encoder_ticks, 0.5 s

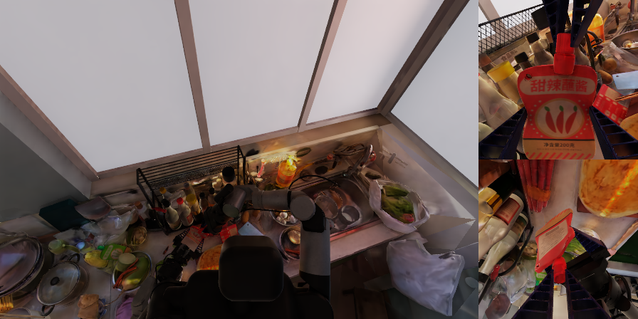R joints -120 -36 97 -93 -133 38 42, 310 166 264, -7 50 -86, -92 -37 -14, 16. L joints 39 40 -4 -130 -28 -14 54, 312 207 190, 87 -48 -12, -49 -81 -32, 80. Camera -50 6 1248, 62 -1 -79, -1 -100 1
679,1643,3152,986,539,2479,2523,16,2491,2508,2002,568,1732,1889,2661,80

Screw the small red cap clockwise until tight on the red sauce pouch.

669,1641,3164,981,525,2470,2572,0,2492,2508,2002,567,1731,1888,2661,60
